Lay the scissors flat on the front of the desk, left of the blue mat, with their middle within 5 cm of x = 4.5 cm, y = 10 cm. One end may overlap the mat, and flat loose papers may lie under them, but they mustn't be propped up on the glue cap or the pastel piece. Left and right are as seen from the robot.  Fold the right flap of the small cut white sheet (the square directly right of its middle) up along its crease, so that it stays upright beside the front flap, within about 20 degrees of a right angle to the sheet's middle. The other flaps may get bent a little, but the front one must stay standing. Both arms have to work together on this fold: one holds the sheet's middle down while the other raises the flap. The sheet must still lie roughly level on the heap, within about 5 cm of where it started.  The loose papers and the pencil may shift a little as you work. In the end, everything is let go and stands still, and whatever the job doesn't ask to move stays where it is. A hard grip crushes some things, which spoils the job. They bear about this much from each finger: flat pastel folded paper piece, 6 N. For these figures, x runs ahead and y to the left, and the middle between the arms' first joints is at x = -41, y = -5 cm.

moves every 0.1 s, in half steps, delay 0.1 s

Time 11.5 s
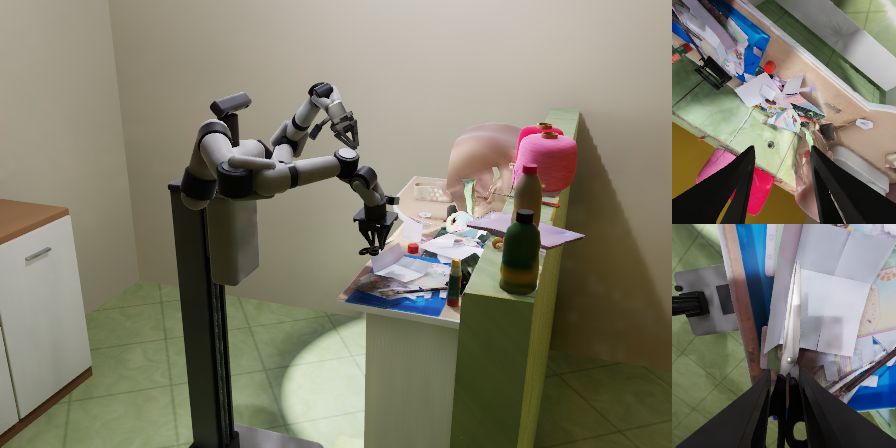C520 R534662657508598519589501454024e449605622 L521616743546583467486543589041e460632817

R511494562502494499490 L507514502495494517500
R512494557501494497490 L507512502497494516494
R517494560503496497490 L509512501496492518494
R521494577504494499490 L511516502495492521500
R514496550 L507510502497494516500
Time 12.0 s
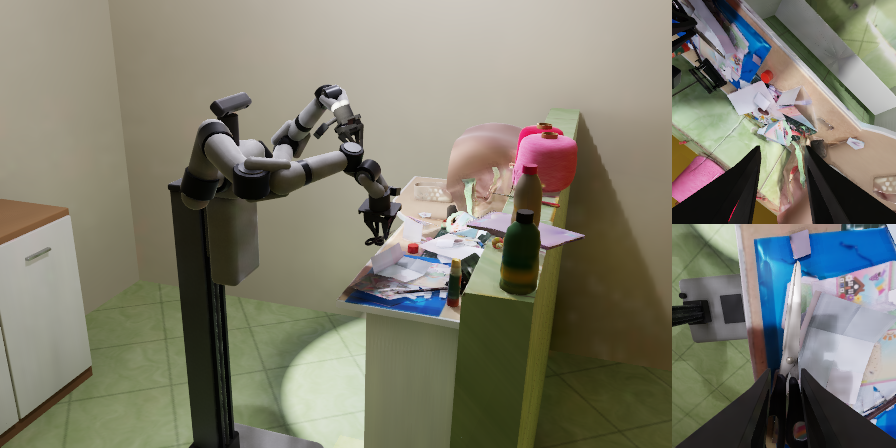C520 R538661674508597522592502460024e457608627 L523620743536586465475545585035e461632816

R514496546501500497490 L506508504497494516494
R519496555501500497490 L508510504496494518494
R522496575504496499490 L512514504495492523500
R516496552 L507506502497494516500
R516496545501498497490 L505502502497494516495
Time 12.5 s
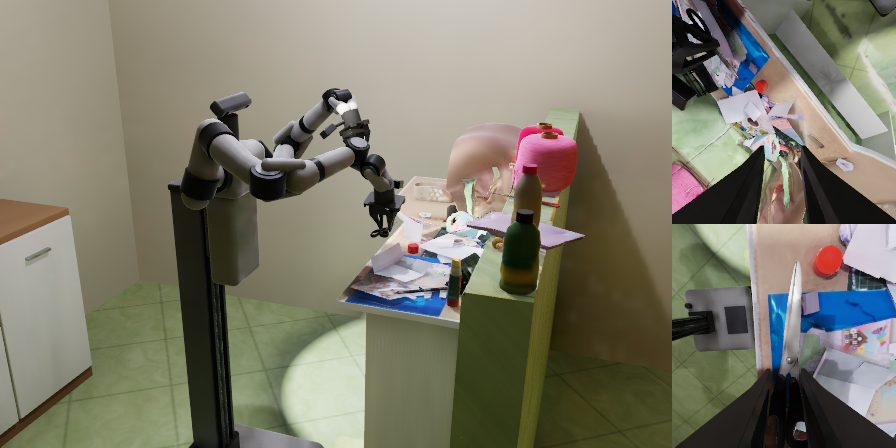C520 R541661689508596525593502463024e466610635 L526623744527588462464546581029e462632816

R520498550501500497490 L508506504496494518495
R523498570502496499490 L510510505495492521500
R514496552 L506506504499494515500
R515500548501498497490 L506504504499496515493
R521502552501498497490 L510506503497494520493
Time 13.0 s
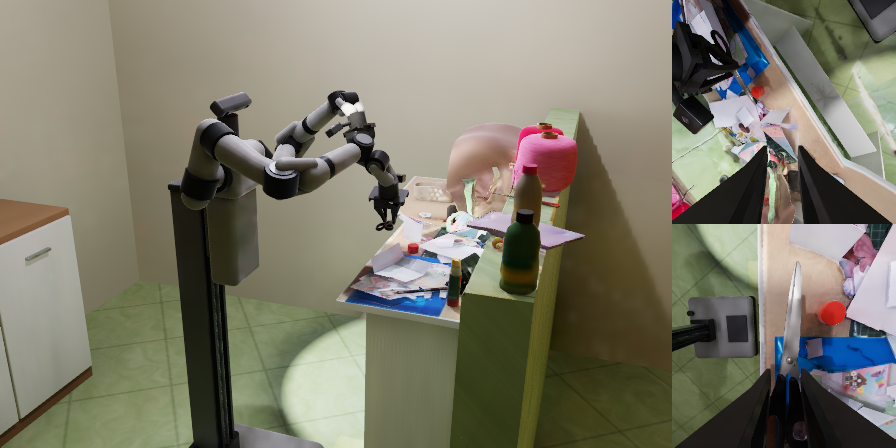C520 R545661701509596526594501465024e473611643 L528625744518589458454546576020e463632816

R521504571e531498553 L512510504495492523500
R512502551 L505502502499496515500
R507524538502498499490 L505502502499496515495
R511544532 L508508504497494520495
R511562536503498501490 L510512505495492523500
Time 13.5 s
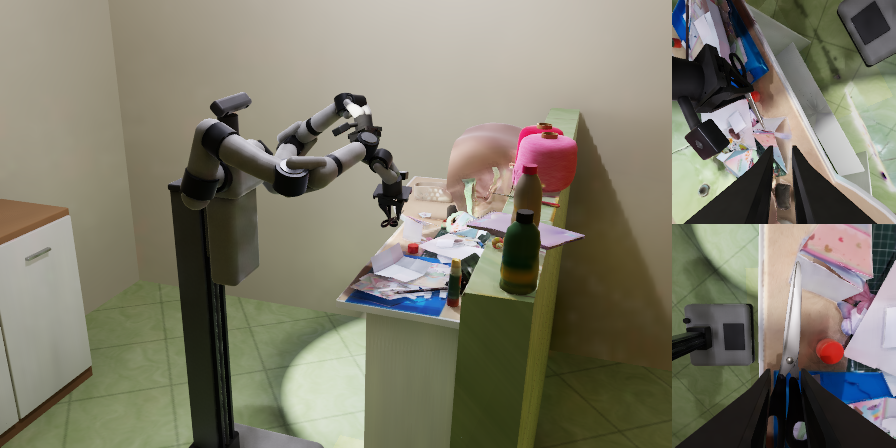C520 R549666713510596527594500466024e477614651 L531628744508588454442542570012e465632816

R506538528 L506504504499496515500
R505530513 L505500502498496513500
R507534502 L506504504497496516500
R504540501 L508506504497496516500
R500536500 L503502503498498511500
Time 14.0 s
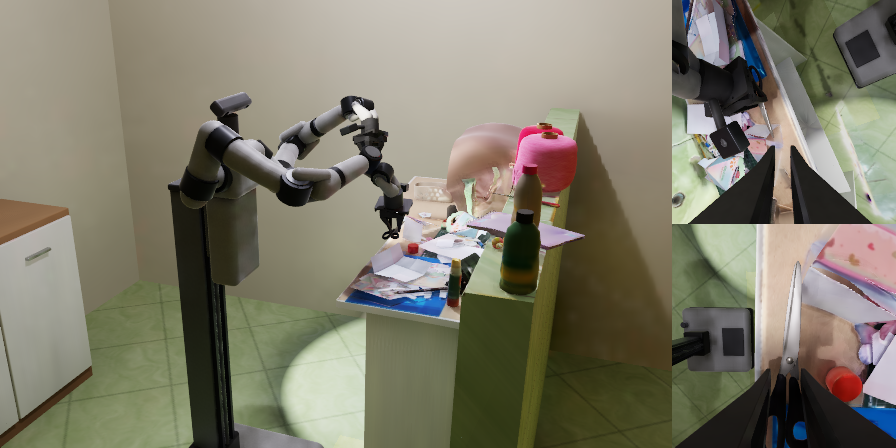C520 R550676717509595529595501468024e479621654 L532631744501586450434538565012e466632816

R503524501 L503500503499498509500
R504520501 L503500503501498508500
R504516499 L503502503501498508500
R502512499 L503500501499498509488
R504510499 L505504502496496514488
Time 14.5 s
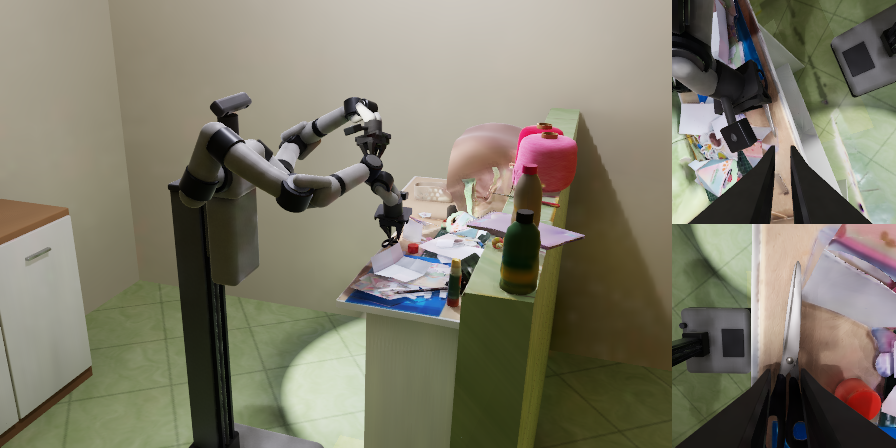C520 R550681718509595529595501468024e479624655 L534631745498585448431536562001e467631816

R503512497 L506506504497496516500
R503514497 L506506504496496514500
R503514497 L505502502496496512500
R503508497 L503500501499498509500
hold
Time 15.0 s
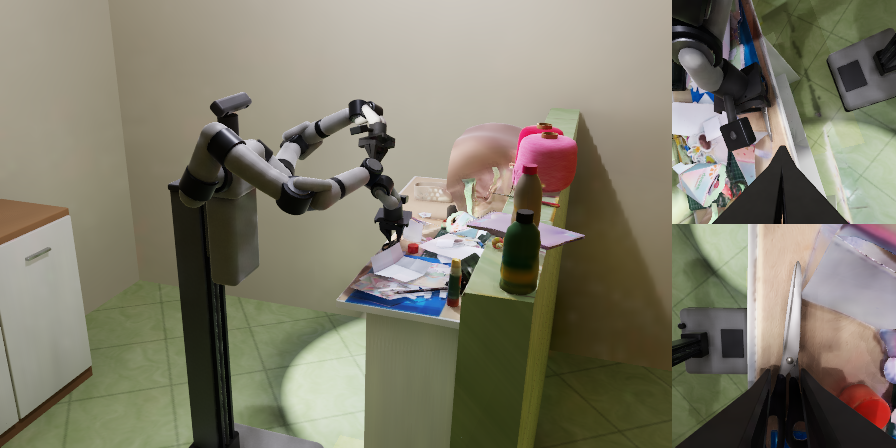C520 R550684718509595529595501468024e479626655 L535633745491583445425531558000e468631816

hold
hold
hold
hold
hold
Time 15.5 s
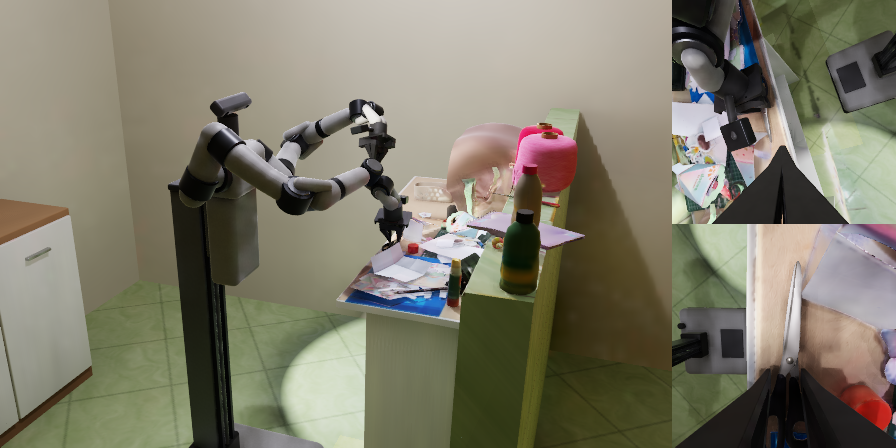C520 R550684718509595529595501467024e479626655 L535633745491583445425531558000e469631816

hold
hold
R500500500500500500521
R500500500500500500521
R500500500500500500518
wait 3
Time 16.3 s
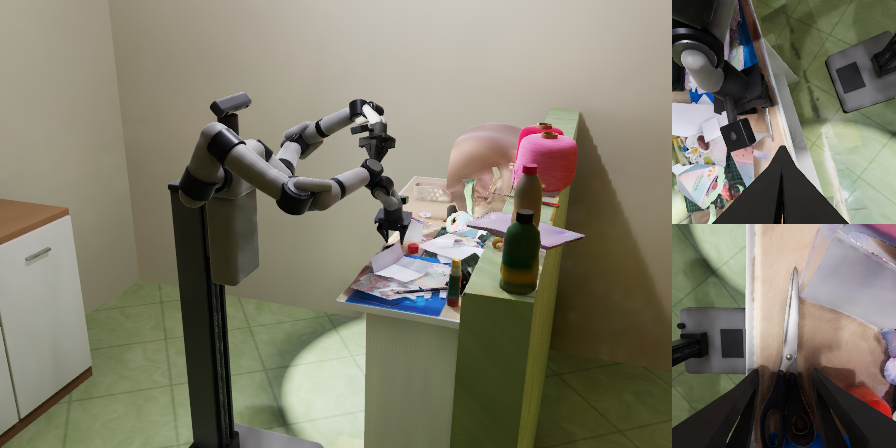C520 R550684718509595529595501467043e479624655 L535633745491583445425531558000e469631816

hold
R498470494
R498440488499498498500
R497420484
R492440501501496497500
R487446494502490495493
R481440483504486492493
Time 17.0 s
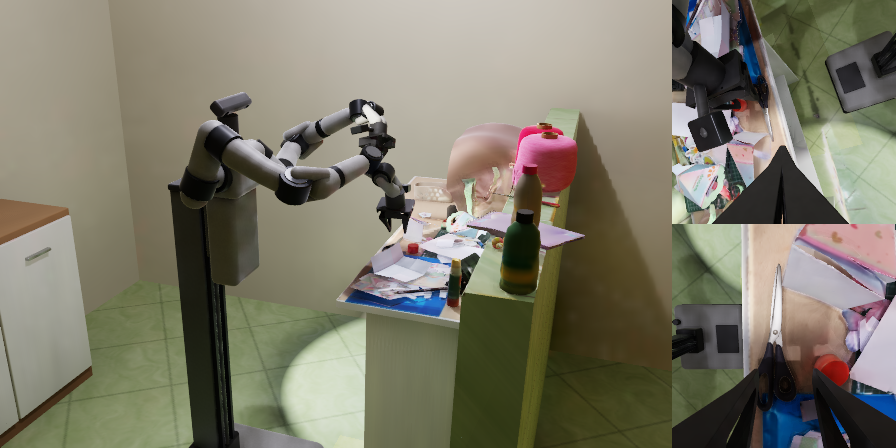C520 R550672714511596527595498469040e477617651 L535633745491583445425531558000e469631816

R486430467501486491500
R490448482502490493500
R485464476502484489500 L507508472500502500500
R477470464503476484500 L512518445500504500500
R479476452501482485500 L515516440499504498500
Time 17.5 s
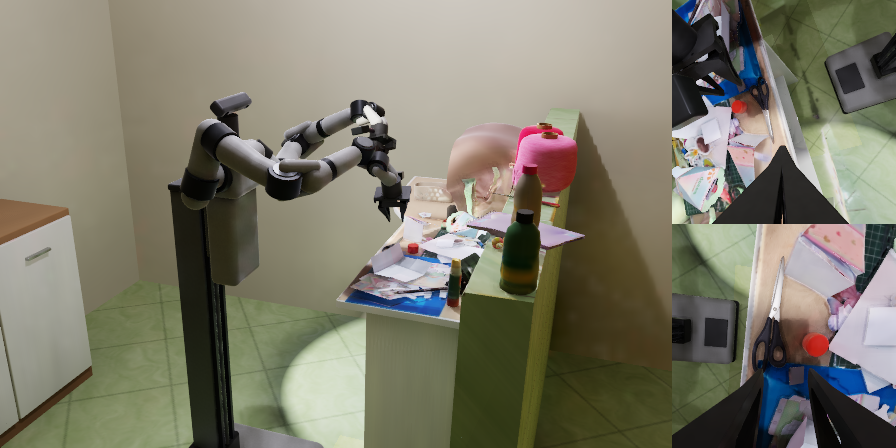C520 R549661705518594529597487482036e471613641 L537634740490583445425530559000e471629815

R482486449501482485495 L512518438499506498500
R479492454500476483495 L515520435499506498500
R482494455500480483500 L513518440499506498500
R483494451500482483500 L513514440499506498500e531456487
R479494454500476481500 L515518435497506499500e536448481
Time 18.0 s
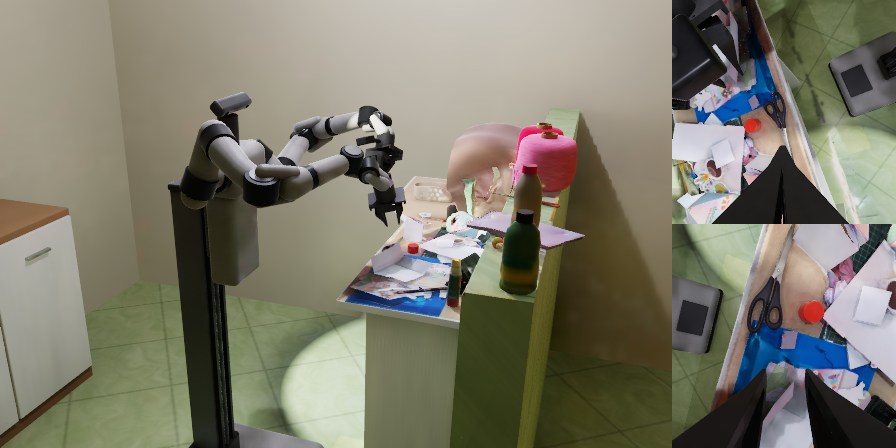C520 R546660692526591533596474498031e458612627 L540640726487583445427529561000e479621811

R481496458500480483500 L510504437498508494500
R482498455500482483500 L511498435499508490500
R480496456500476481500 L514514433499506496500
R481494458498480484500 L513518442
R482496455500482483494 L515520441499504498500
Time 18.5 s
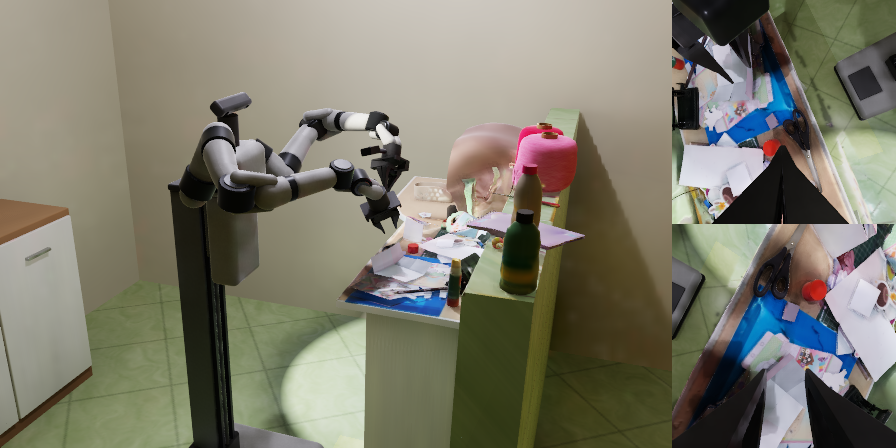C520 R543660678533587537590459514031e445613619 L543643710486583446431531565000e488610803

R480494461501476478494 L517520435499506496500
R481498460498480484500 L513520442499506498500
R481500458499482485500 L512522443498506501500
R484496455500478481500 L518522436497504499500
R486500448498484484500 L513522440499504498500e528472448
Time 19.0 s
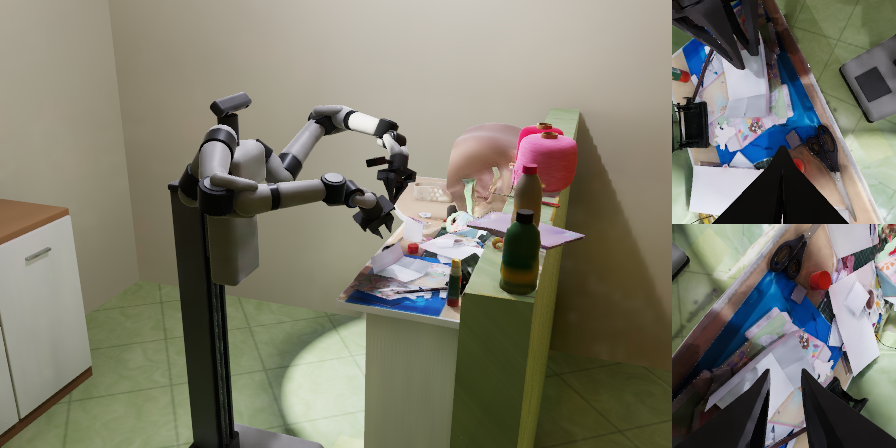C520 R539658669539580546576444532025e435613614 L547648696485583446434532568000e496604792

R490506442499486485500 L508526440497506499500e527474446
R489504445500480481500 L514528438
R490506448498484484500 L513520442499504496500
R490512453499486485495 L507528442
R492510460500482483495 L509532442497504499500
